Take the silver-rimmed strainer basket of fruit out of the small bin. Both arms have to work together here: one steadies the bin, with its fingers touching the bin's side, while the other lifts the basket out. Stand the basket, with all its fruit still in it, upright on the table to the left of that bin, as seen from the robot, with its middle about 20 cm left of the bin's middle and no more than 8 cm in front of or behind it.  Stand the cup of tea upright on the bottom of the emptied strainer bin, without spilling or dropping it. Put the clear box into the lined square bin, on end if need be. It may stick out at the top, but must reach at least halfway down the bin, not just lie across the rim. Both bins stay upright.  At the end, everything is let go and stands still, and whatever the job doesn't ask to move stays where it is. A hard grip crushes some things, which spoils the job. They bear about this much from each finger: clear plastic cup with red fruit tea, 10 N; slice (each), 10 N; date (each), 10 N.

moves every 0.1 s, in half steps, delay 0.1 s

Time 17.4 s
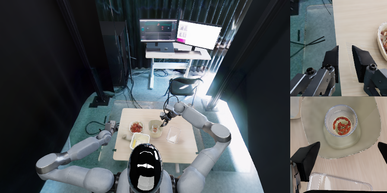C546 R542777418461592505525506597082e615684339 L431783416510566574599501486022e361709301

R631510516486514482500e490478501
R631526516485514480500
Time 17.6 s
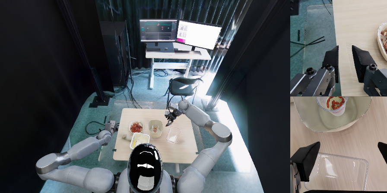C546 R555777419466594501530510595082e615681338 L431783416510566574599501486022e361709301

R614548510488510483500
R598562510490508487500
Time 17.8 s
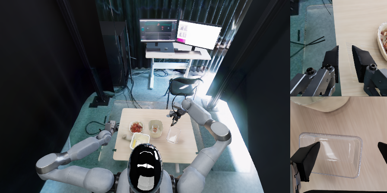C546 R568780420473596498534512593082e613681339 L431783416510566574599501486022e361709301

R567556504493506491500
R543538503495504493500
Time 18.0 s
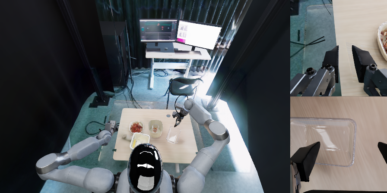C546 R576786421477597495537513592082e612683341 L431783416510566574599501486022e361709301

R516516502
R506506499
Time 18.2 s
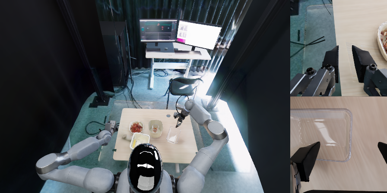C546 R580789421479598494538514591082e612684342 L431783416510566574599501486022e361709301

hold
hold
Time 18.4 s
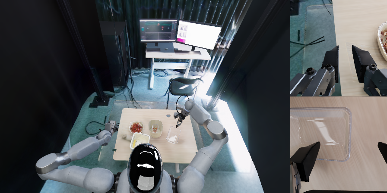C546 R580789421479598494539514591082e611685342 L431783416510566574599501486022e361709301

R500514498500500500460
R500528498500502500460
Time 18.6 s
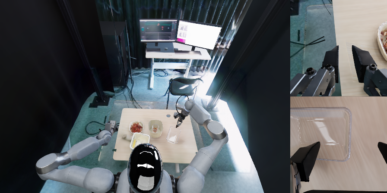C546 R580789422479598494539514591077e611685342 L431783416510566574599501486022e361709301

R499548494498502500460
R499560494498502500472
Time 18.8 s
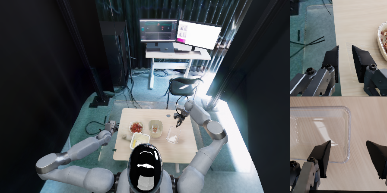C546 R580793421479598494539514591046e611686343 L431783416510566574599501486022e361709301

R500556496500500500484
R498544496500500502493
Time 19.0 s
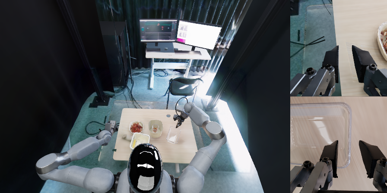C546 R580799421479598494540514591029e611689344 L431783416510566574599501486022e361709301

R498532500
R500528500e491506509
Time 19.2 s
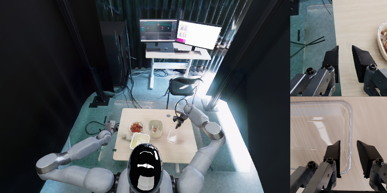C546 R580803420479598494539514591025e611691344 L431783416510566574599501486022e361709301

R498514502e491498507
R502504500
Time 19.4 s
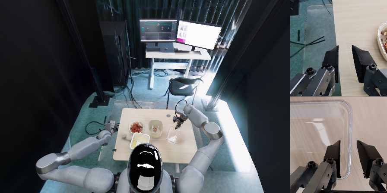C546 R580805420478597494539514591025e610692345 L431783416510566574599501486022e361709301

hold
hold
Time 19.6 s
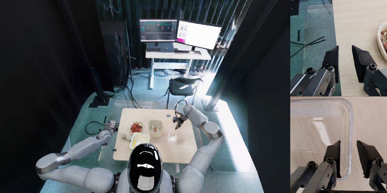C546 R580805420478597494539514591025e610692345 L431783416510566574599501486022e361709301

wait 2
R500500500500500500476
R500500500500500500476
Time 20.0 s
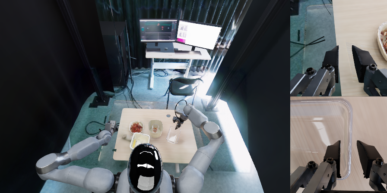C546 R580805421478597494539514591020e610692345 L431783416510566574599501486022e361709301

R500500500500500500486
R500500500500500500493
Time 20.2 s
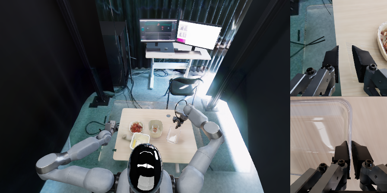C546 R580805421478597494540514591008e610692345 L431783416510566574599501486022e361709301

R500500500500500500493
R500500500500500500493
R500484500
R500466500
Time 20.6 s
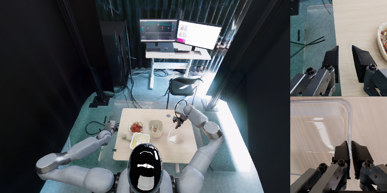C546 R580805421478597494540514591008e610691345 L431783416510566574599501486022e361709301

R498448500502498500493
R498440496504496501493
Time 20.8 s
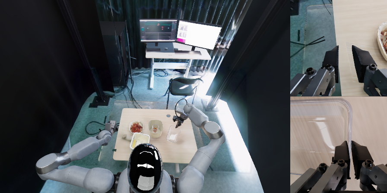C546 R580801421478597494539514591008e611689344 L431783416510566574599501486022e361709301

R487430492513484506493
R481422490524472511493
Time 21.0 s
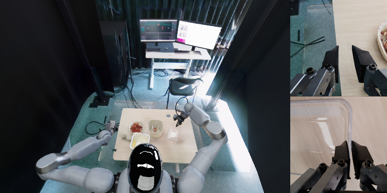C546 R579794421478597497536512592008e613686341 L431783416510566574599501486022e361709301

R466400484532462516493
R455382477537458520493
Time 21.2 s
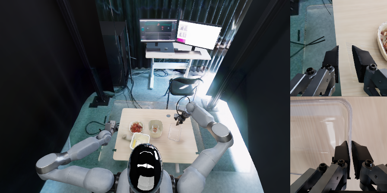C546 R578786420473596503525503597008e618682335 L431783416510566574599501486022e361709301

R440390473535458520493
R432410468532460516493e548512430
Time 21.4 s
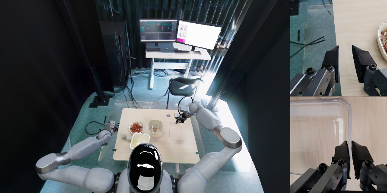C546 R573774418466593512510491599008e623679326 L431783416510566574599501486022e361709301

R416424460534458518493e544526434
R402426454537456522493
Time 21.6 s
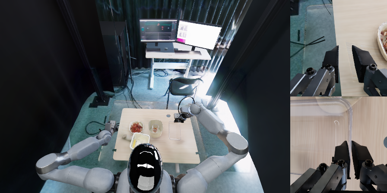C546 R566765415459589517496479598008e628680319 L431783416510566574599501486022e361709301

R395430447537456520493
R390432445536456518493
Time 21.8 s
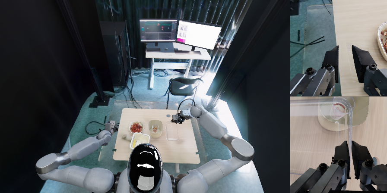C546 R556758411449583522483465592008e632683313 L431783416510566574599501486022e361709301

R390432443536456518493
R392434443536456518493e515534478
